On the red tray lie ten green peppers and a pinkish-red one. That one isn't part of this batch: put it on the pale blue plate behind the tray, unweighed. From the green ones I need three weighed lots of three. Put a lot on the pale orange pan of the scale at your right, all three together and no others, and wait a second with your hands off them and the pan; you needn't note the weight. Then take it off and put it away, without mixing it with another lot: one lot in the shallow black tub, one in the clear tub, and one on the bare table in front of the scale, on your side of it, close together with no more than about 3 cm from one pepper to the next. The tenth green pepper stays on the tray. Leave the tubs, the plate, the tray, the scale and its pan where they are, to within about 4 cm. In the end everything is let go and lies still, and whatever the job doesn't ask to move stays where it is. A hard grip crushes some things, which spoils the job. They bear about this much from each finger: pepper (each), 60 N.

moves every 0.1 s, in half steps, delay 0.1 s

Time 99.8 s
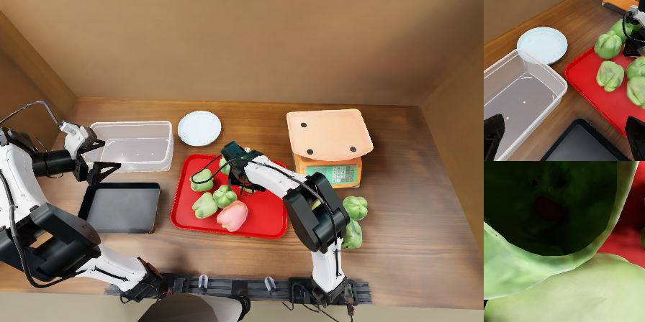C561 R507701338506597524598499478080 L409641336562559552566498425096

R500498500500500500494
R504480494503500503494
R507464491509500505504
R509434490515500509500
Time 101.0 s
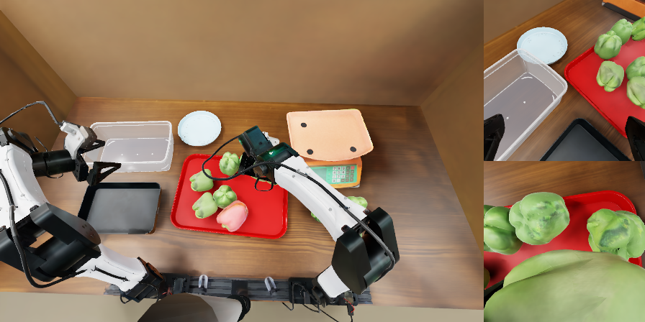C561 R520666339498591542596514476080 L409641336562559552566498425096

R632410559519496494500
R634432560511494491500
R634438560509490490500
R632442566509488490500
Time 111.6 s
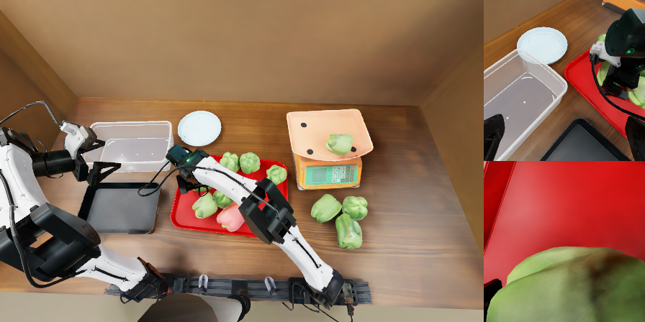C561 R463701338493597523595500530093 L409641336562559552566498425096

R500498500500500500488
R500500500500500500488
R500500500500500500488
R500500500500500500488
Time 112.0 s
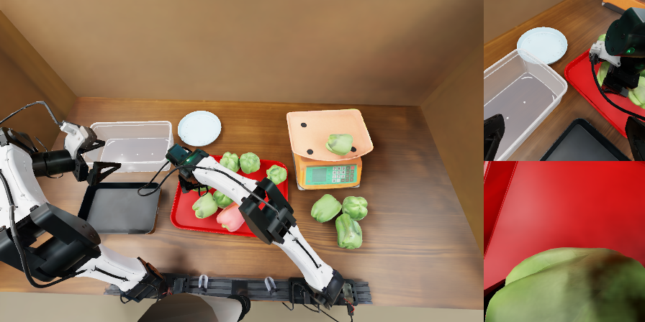C561 R463700338493597523596500530080 L409641336562559552566498425096

R500500500500500500488
R499500498500500500488
R500500500500500500504
hold
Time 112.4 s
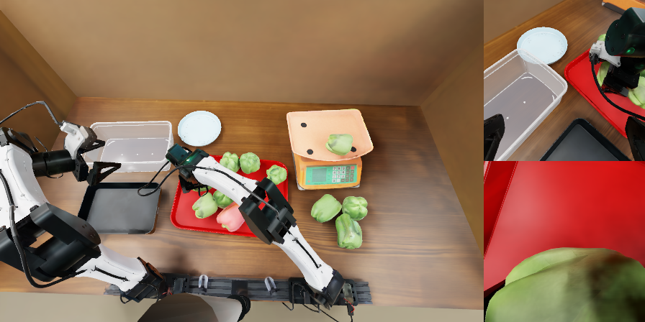C561 R463700338493597523596500530078 L409641336562559552566498425096

R504482498503500503500
R507466495506500504500
R509434496510500509500
R510404498514500513500
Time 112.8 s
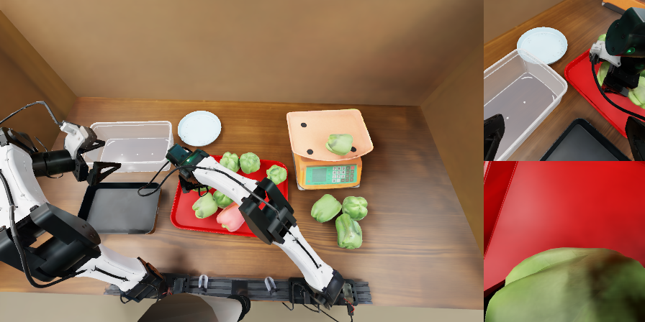C561 R464700338493597523595500530078 L409641336562559552566498425096

R516356506520504522500
R520316517527508528500
R552308536529514527500
R583322547528516525500
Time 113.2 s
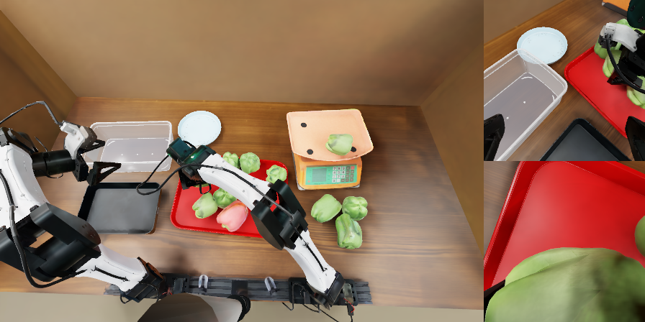C561 R465681340483593532596507528078 L409641336562559552566498425096

R622370557521518515500
R643408561518518506500
R651436560513514501500
R650448556511512500500
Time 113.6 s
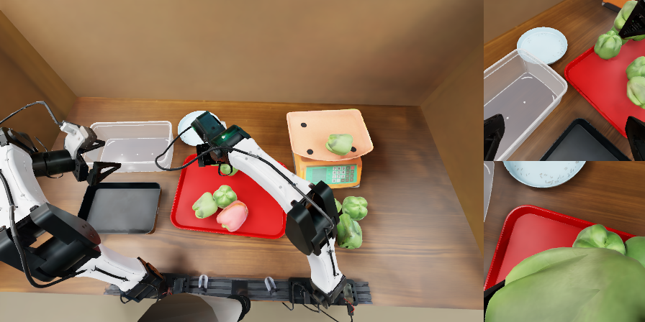C561 R487667351484590541598510517078 L409641336562559552566498425096

R649448554510510498500
R646446553512508497500
R646444551512508497500
R647446549509508496500
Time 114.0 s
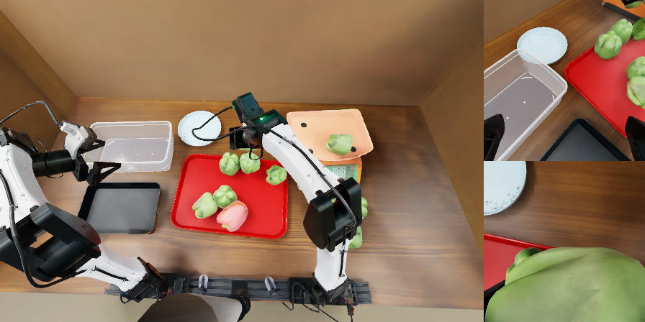C561 R512664363490589544599507507078 L409641336562559552566498425096

R647444549509508496500
R642434557512506497500
R637434566514506496500
R635450569509506496500
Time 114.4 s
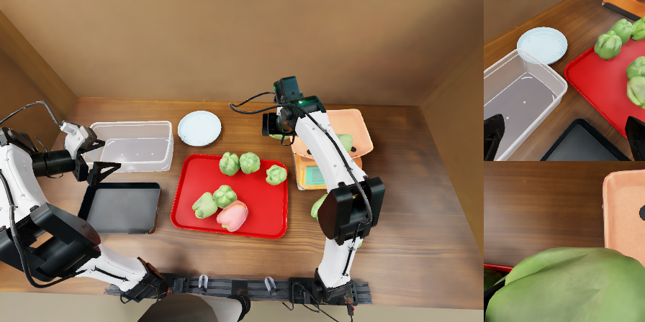C561 R539657372497588547600504498078 L409641336562559552566498425096

R628478565502506495500
R618490563500506496500
R596504553498504496500
R580512544497502497500
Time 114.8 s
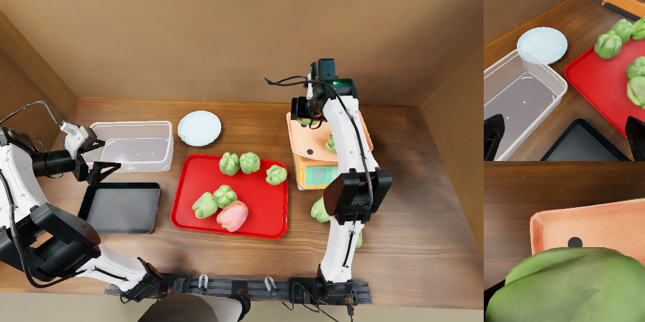C561 R561656382503590544600501491078 L409641336562559552566498425096

R544536523493500499500
R518556506492498501500
R500558496490498502500
R495558487486498502500
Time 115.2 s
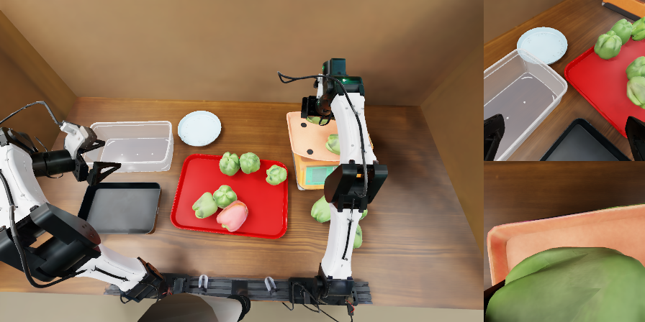C561 R567666385504592538600500490078 L409641336562559552566498425096

R498542494490498502500
R497544499492498501500
R497544499492498501500
R497538499492500501500
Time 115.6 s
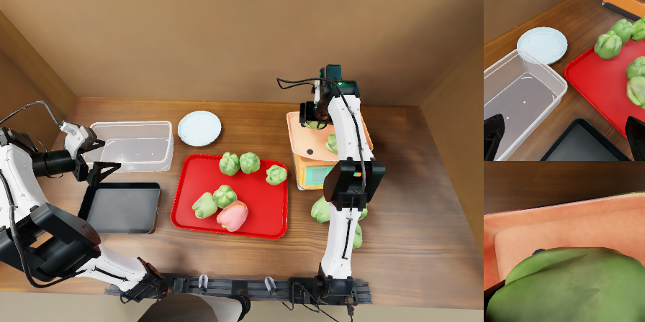C561 R567671385504594535600500491078 L409641336562559552566498425096

R499526498494500502500
R497516499
R497504499
hold
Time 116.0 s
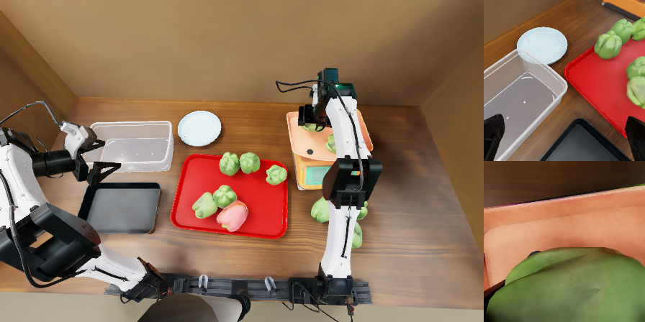C561 R567674385504594533600499491078 L409641336562559552566498425096

hold
R499500498501500502518
R499500498501500502518
R498502496498500501511
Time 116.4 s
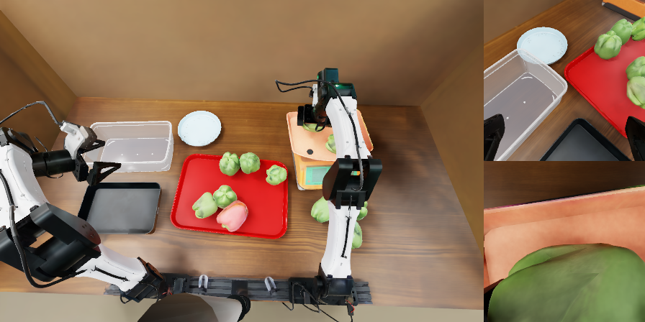C561 R567674385503594533600500491095 L409641336562559552566498425096

R500502496
R500500496
hold
R500476494504500500500
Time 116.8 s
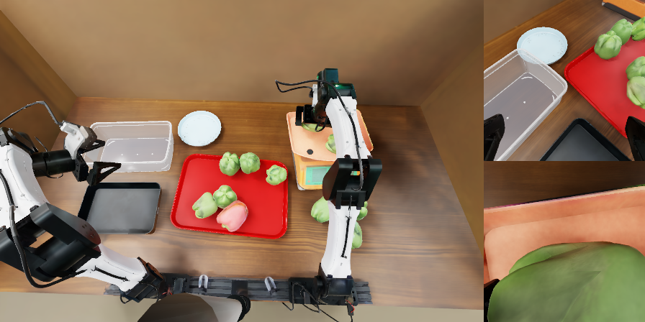C561 R566674385503595533600500491095 L409641336562559552566498425096

R498454490509500501500
R496412491519500499500
R495364498530500498500
R487324490534516503500
R476308480534534508500
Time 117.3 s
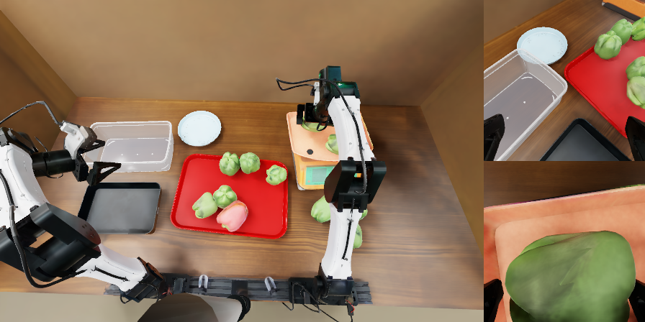C561 R566664382503593536599501490095 L409641336562559552566498425096

R445330452530554515500
R412358424528566521500
R386416394515576524500
R382460385506582526500
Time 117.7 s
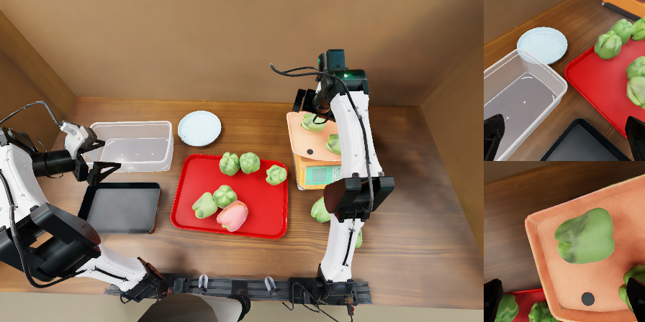C561 R553644371504590544593512467095 L409641336562559552566498425096

R396516388496590521500
R408554391488594518500
R429586404483598507500
R443602416481598497500
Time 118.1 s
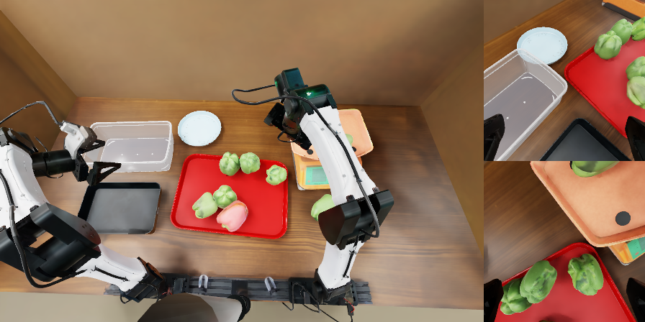C561 R533652352511595530573513433095 L409641336562559552566498425096

R460600437486590488500
R471606452488582481500
R480600467491566478500
R482584477495554478500
